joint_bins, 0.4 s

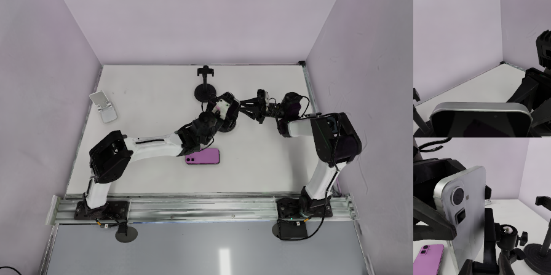R joints 12 108 47 64 -69 0, 362 -158 198, 15 99 1, 99 -15 4, 25. L joints -63 121 86 30 -29 7, 350 -107 243, 82 -56 -7, -56 -81 -17, 71. Camera -150 -24 948, 45 1 -89, -1 -100 -1

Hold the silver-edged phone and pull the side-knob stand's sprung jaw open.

139 132 133 133 136 131 0 126 127 127 130 143 124 80
